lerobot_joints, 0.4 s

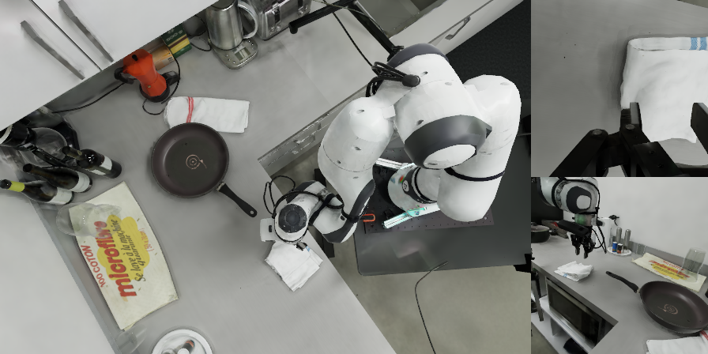R joints -30 32 34 -143 -40 166 -3, 421 131 379, -3 14 -99, -68 73 13, 45. Camera 500 114 1448, -1 -19 -98, -100 7 0
{"j1.pos": -29.8, "j2.pos": 31.9, "j3.pos": 34.0, "j4.pos": -143.2, "j5.pos": -39.9, "j6.pos": 165.9, "j7.pos": -3.4, "grip.pos": 51}

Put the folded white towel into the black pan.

{"j1.pos": -16.6, "j2.pos": 46.9, "j3.pos": 18.9, "j4.pos": -132.1, "j5.pos": -47.5, "j6.pos": 173.5, "j7.pos": 3.4, "grip.pos": 51}
